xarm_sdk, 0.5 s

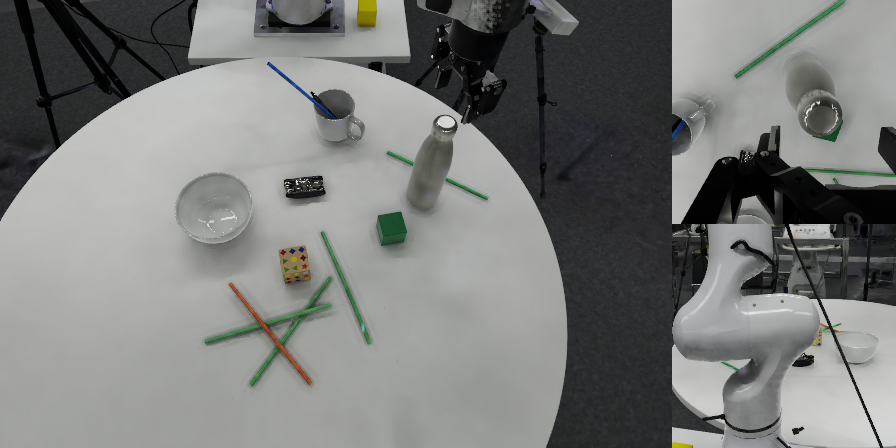R 598 283 298, -1 -1 -100, 91 42 -1, 76. Camera 1081 95 828, -45 0 -89, 1 100 -1
arm.set_servo_cartesian([598.1, 283.0, 298.3, -179.2, 0.2, 115.1])
arm.set_gripper_position(729)

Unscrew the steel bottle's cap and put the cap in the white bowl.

arm.set_servo_cartesian([598.6, 282.1, 242.1, -179.7, 0.3, 115.1])
arm.set_gripper_position(621)
